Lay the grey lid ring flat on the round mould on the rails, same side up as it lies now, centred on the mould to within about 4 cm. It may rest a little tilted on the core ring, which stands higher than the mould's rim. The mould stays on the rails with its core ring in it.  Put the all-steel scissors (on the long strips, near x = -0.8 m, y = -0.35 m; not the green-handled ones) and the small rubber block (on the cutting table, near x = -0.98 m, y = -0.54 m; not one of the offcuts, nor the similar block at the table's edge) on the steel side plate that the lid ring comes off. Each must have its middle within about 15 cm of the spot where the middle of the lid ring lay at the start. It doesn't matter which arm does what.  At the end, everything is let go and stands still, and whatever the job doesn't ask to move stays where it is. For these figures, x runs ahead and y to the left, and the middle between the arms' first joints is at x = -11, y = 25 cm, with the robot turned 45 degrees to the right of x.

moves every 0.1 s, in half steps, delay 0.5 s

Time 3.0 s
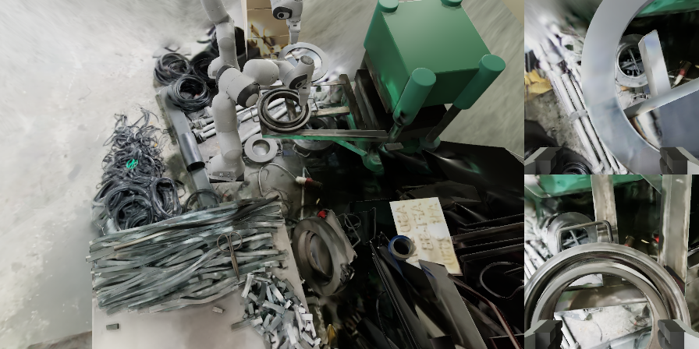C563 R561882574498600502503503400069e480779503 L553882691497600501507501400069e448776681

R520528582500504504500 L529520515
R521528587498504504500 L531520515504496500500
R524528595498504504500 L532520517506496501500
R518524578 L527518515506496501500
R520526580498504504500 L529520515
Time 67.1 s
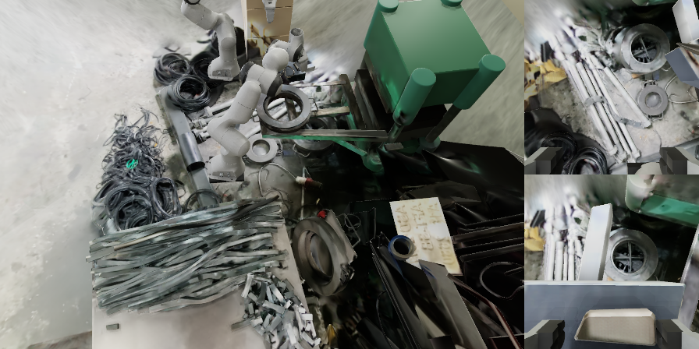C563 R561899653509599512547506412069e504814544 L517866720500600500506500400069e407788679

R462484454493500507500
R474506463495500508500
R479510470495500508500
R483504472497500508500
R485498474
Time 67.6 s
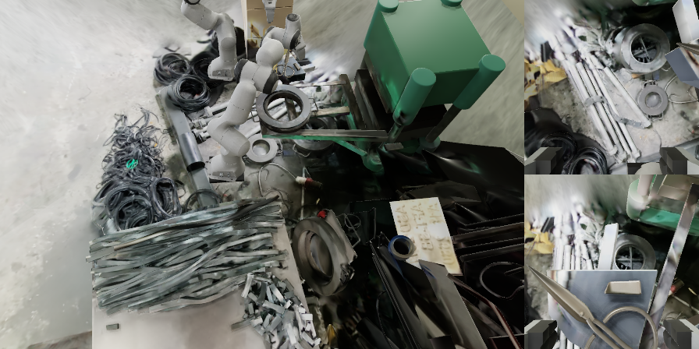C563 R554874652511599513547506412077e498803538 L517866720500600500506500400069e407788679

R488494479
R491494487
R493496493
hold
hold
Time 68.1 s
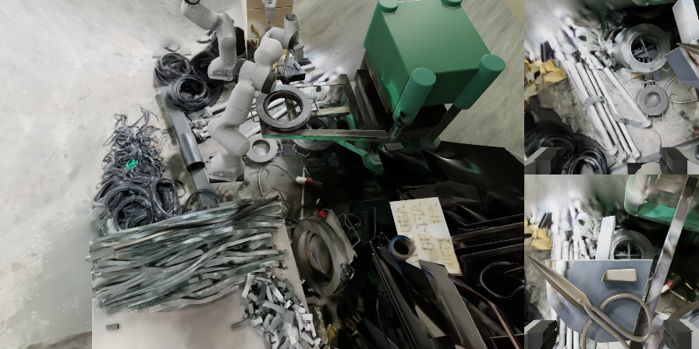C563 R551875649509599511546506412077e497801536 L517866720500600500506500400069e407788679

R504504504
R504502504
R504502504
R504502504
R504502504
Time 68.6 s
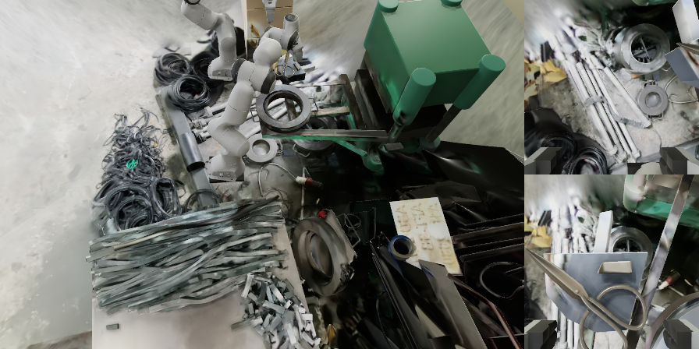C563 R550873646508599511546506412077e496798534 L517866720500600500506500400069e407788679

R503502506
R503502506
R503502506
R503502506
R503502506
R501500506
R502500504
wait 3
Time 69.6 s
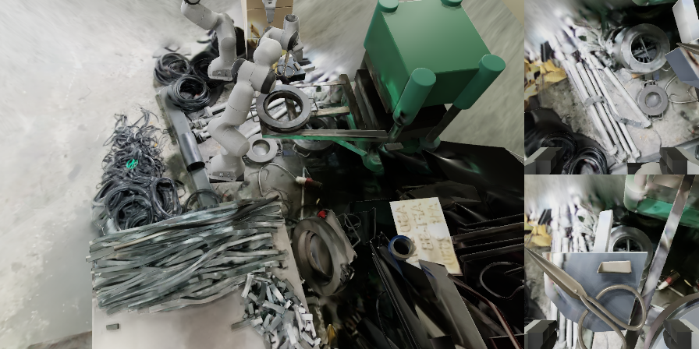C563 R550874646507599511547506412077e496798534 L517866720500600500506500400069e407788679

hold
hold
hold
hold
hold
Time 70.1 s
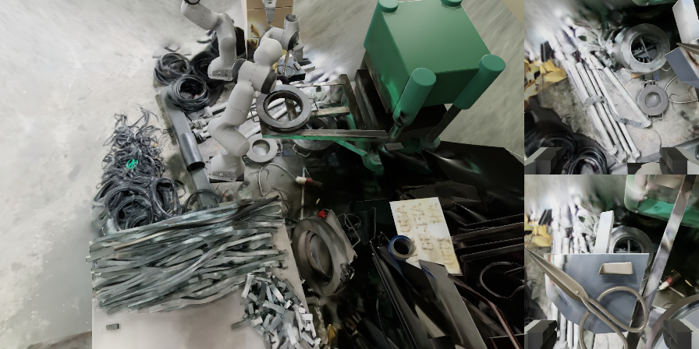C563 R550874646507599511547506412077e496799534 L517866720500600500506500400069e407788679

done
